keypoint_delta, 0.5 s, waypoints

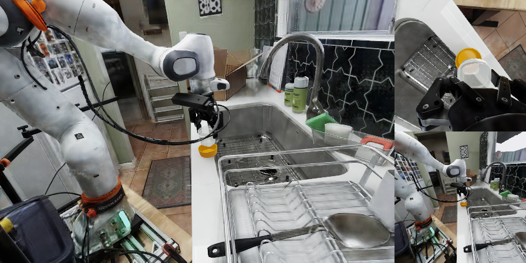R -7 348 681, -2 100 1, -75 -2 66, 73. Camera 676, -6 44 90, 99 13 0

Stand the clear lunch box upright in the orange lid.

R499496486472500526518499480
